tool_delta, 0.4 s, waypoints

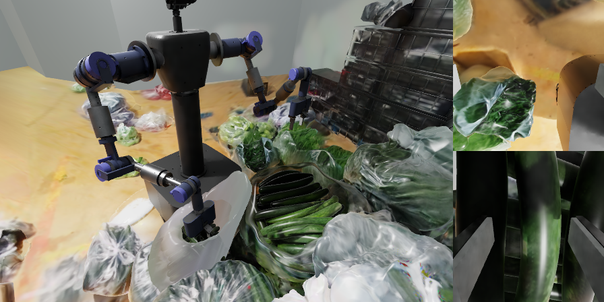R -100 900 601, 9 98 -15, -64 -5 -77, 49. L 421 623 1184, -1 100 -1, -77 -1 -64, 90. Camera 1411, 0 56 83, 100 0 0

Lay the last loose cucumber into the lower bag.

R524508353501500501499 L500500500500500500500
